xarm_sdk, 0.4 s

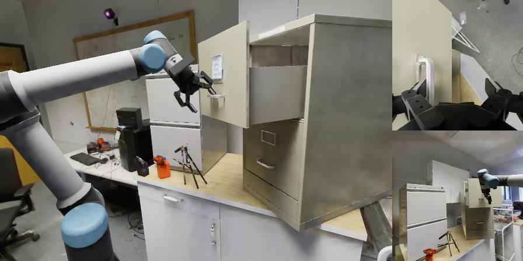R 401 -175 513, 22 -56 -80, -69 49 -53, 85. Camera -245 -558 594, 81 54 -23, 54 -84 -5
arm.set_servo_cartesian([401.1, -175.3, 513.1, -146.4, -16.4, -136.1])
arm.set_gripper_position(849)

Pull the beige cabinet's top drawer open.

arm.set_servo_cartesian([381.3, -160.5, 512.1, -146.5, -16.4, -136.0])
arm.set_gripper_position(850)
